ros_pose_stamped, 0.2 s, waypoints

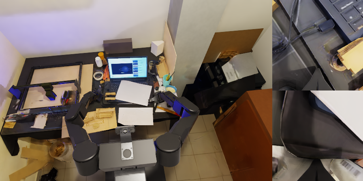R 550 -263 14, 41 19 -89, 86 23 45, 0. L 628 230 21, 46 -34 -82, -61 -79 -2, 0. Camera -161 -49 1335, 52 -3 -85, -9 -100 -3
right_pose: {position: {x: 0.5497, y: -0.2625, z: 0.0140}, orientation: {x: 0.585, y: 0.777, z: 0.205, w: 0.110}}
right_gripper: {position: 0.0000}
left_pose: {position: {x: 0.6284, y: 0.2304, z: 0.0210}, orientation: {x: 0.902, y: -0.313, z: 0.285, w: 0.087}}
left_gripper: {position: 0.0000}

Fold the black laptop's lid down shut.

right_pose: {position: {x: 0.5527, y: -0.2338, z: 0.0219}, orientation: {x: 0.579, y: 0.778, z: 0.219, w: 0.104}}
left_pose: {position: {x: 0.6257, y: 0.1959, z: 0.0230}, orientation: {x: 0.897, y: -0.320, z: 0.287, w: 0.102}}
